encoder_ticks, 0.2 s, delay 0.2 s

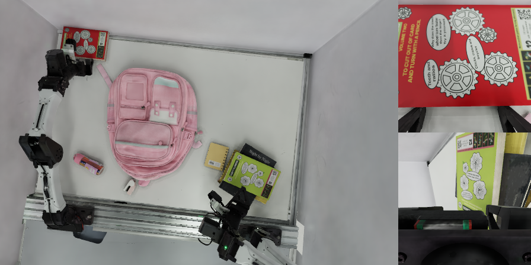R joints 71 67 41 -65 55 0, 182 -292 150, 77 -27 -58, -55 18 -81, 66. L joints 4 159 140 -33 3 4, 666 440 14, 62 -1 -79, -1 -100 0, 91. Camera 357 -126 1174, 4 1 -100, 10 -99 -1
2857,2808,2511,1310,2669,2051,66,2096,3854,3642,1672,2086,2090,91

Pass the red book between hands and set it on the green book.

2857,2808,2511,1310,2669,2051,66,2081,3871,3665,1674,2071,2068,91
